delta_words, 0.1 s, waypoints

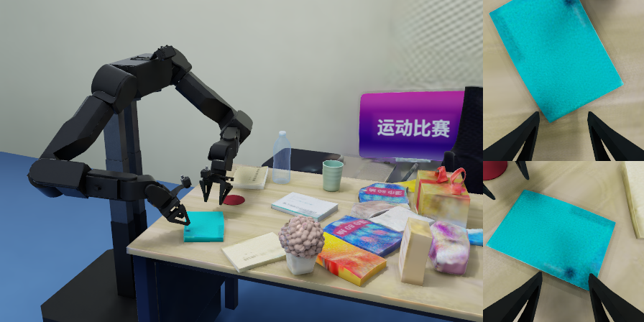R -187 756 1527, 59 77 25, 40 -1 -91, 55. L -98 754 1665, -16 92 -35, -90 1 44, 56. Camera 820, 0 34 94, 100 0 0

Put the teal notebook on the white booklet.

R down 3 near 13 tipnear 1 ccw 2 tipleft 1 open 16 L right 8 down 4 near 1 tipaway 1 cw 3 tipright 1 open 15
